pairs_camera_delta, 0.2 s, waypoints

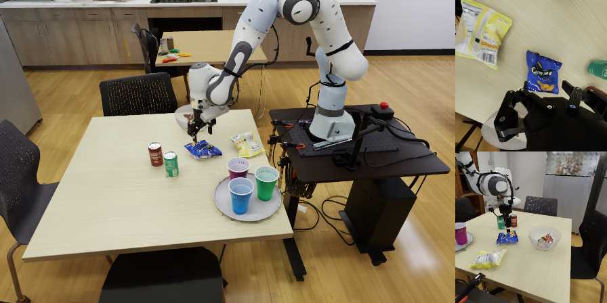R -114 -63 1377, 0 80 61, -71 43 -56, 87. Camera 859, 0 -80 -60

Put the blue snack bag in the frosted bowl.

position x=-6 y=+25 z=+19 rotation rx=-0.5 ry=-0.1 rz=+0.2
